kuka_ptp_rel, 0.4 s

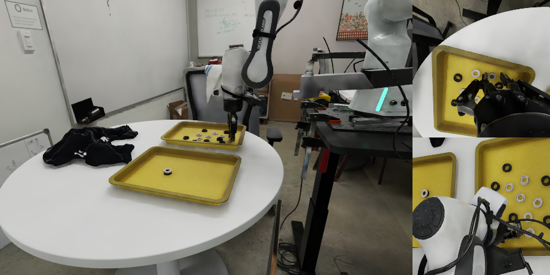R joints 5 44 -1 -129 5 173 -13, 491 30 22, -1 0 -100, -22 98 1, 39. Camera 403 872 342, 21 -91 -36, -97 -22 -1

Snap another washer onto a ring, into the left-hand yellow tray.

PTP_REL {A1 -0.25, A2 0.02, A3 0.11, A4 0.05, A5 -0.66, A6 0.01, A7 0.46}
GRIP(37.8)
